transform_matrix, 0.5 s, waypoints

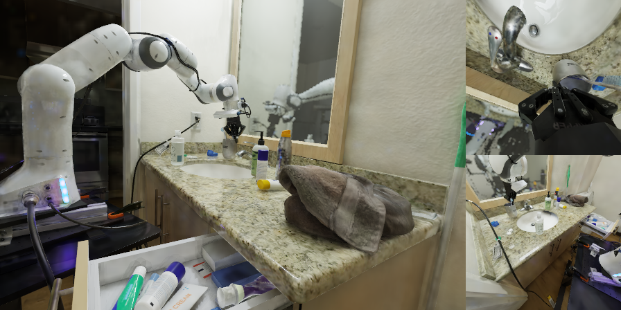R 816 -85 113, 23 -6 -97, -11 99 -9, 5. Camera -221 -821 208, 80 58 -14, 59 -80 6
matrix: -0.967 -0.114 0.227 0.816 -0.130 0.990 -0.059 -0.085 -0.218 -0.086 -0.972 0.113; gripper: 0.005

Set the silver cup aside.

matrix: -0.962 -0.132 0.237 0.818 -0.150 0.987 -0.060 -0.093 -0.226 -0.094 -0.970 0.102; gripper: 0.000
